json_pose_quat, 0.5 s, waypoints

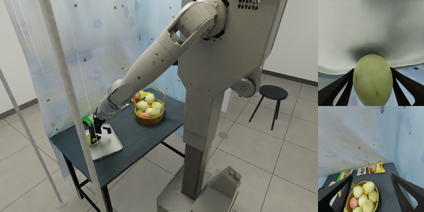R 446 -255 407, 94 -3 -34, -14 -94 -31, 89. L 584 396 42, 19 42 -89, -84 54 8, 75. Base. Camera -371 950 1003, 49 -67 -56, -81 -59 0
{"right": {"position": [0.446, -0.255, 0.407], "rotation": [0.086, -0.807, 0.147, -0.566], "gripper": 0.089}, "left": {"position": [0.584, 0.396, 0.042], "rotation": [0.185, -0.455, 0.859, 0.145], "gripper": 0.075}, "base": [0.000, 0.000, 0.000]}

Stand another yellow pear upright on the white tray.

{"left": {"position": [0.587, 0.395, 0.060], "rotation": [0.196, -0.447, 0.862, 0.137], "gripper": 0.090}}
